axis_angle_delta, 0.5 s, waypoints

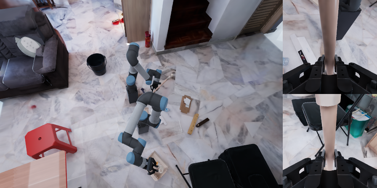R -40 -783 637, 63 -44 -64, -52 -85 7, 16. L 254 73 372, -42 -58 -70, -90 34 26, 18. Camera -175 -786 1945, 15 48 -86, 96 -29 0

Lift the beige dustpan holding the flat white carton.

right position: 20.2 11.8 -1.5; rotation: 0.03 0.01 1.00 31.8; gripper: 0.0
left position: 0.0 0.0 0.0; rotation: 0.79 0.55 -0.27 0.1; gripper: 0.0
